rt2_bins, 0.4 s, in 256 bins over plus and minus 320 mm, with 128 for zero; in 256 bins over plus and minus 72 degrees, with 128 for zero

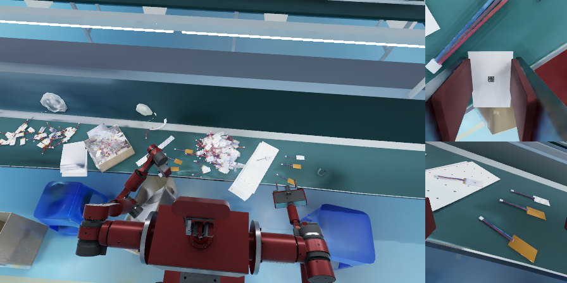R 390 -421 121, 94 0 -35, 10 -95 29, 92. L 445 307 12, 1 0 -100, -61 -79 0, 26. Camera -136 -41 1335, 53 3 -84, 8 -100 1

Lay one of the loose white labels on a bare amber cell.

0 128 128 128 128 128 128 1 128 129 135 128 128 128 196
